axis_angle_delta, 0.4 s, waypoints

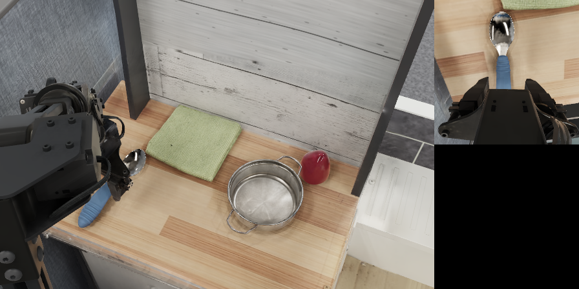R 262 160 44, 1 -3 -100, -15 -99 3, 42. Camera -20 -119 625, 55 24 -80, 40 -92 0

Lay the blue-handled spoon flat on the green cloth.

position: 0.0 0.4 -2.0; rotation: 0.71 -0.18 -0.68 1.0
